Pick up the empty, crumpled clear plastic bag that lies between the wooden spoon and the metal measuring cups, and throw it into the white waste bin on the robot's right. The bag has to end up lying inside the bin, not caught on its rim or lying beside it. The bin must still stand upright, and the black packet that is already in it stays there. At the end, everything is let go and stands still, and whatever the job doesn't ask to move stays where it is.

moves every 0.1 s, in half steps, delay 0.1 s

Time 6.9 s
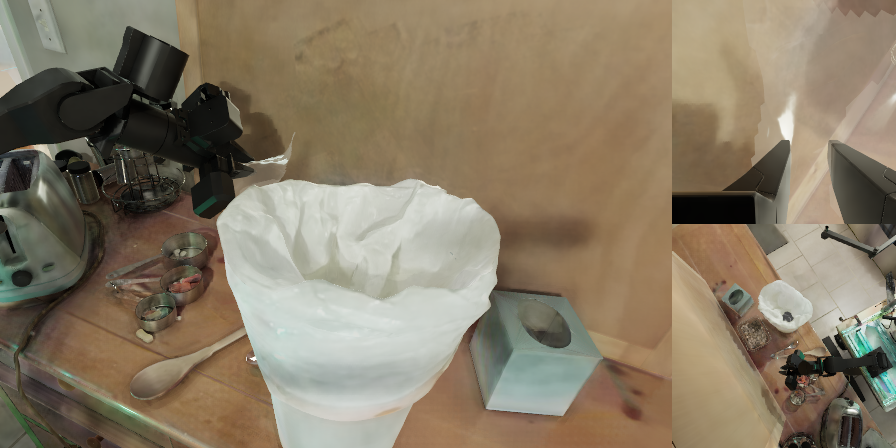C535 R472577390567551554530549418015

R517396466496500448490
R516398467496498448490
R516396464496500448490
R514396466496500448490
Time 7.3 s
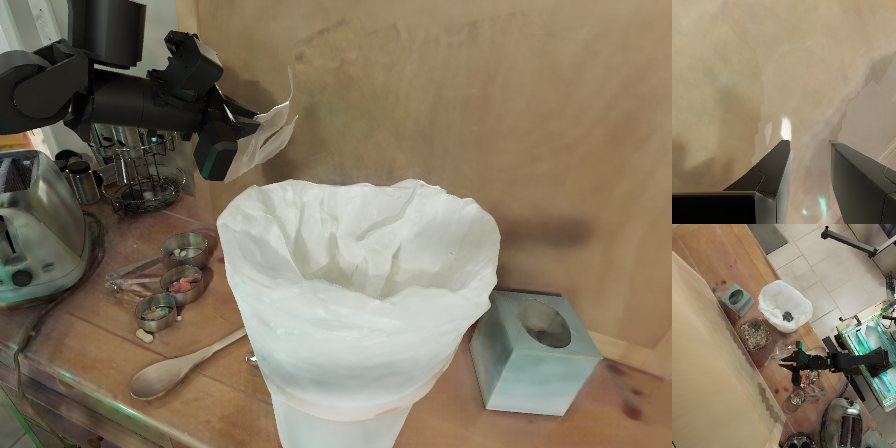C535 R476556383580526554546532417015

R516396460496500448490
R521396454496502448490
R534408436495508452490
R544422421496514458490
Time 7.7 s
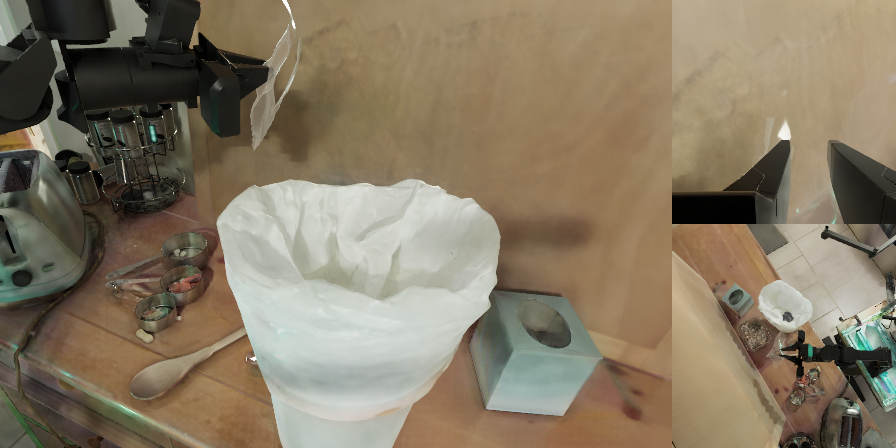C535 R481537375585499553553511416015

R553444405499518470490
R558466401500522480490
R562482399501524488490
R563490395503524490490
